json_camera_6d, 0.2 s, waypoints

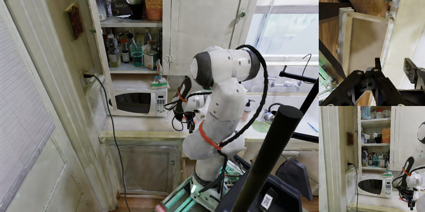R 200 155 1202, 10 85 52, -14 -50 85, 41. Camera 940, 0 -78 -62
{"arm": {"position": [0.200, 0.155, 1.202], "rotation": [-0.986, 0.155, -0.067, -0.137, -0.504, 0.853], "gripper": 0.041}}

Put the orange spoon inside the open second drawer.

{"arm": {"position": [0.204, 0.113, 1.245], "rotation": [-0.957, -0.230, 0.177, 0.277, -0.548, 0.789], "gripper": 0.041}}
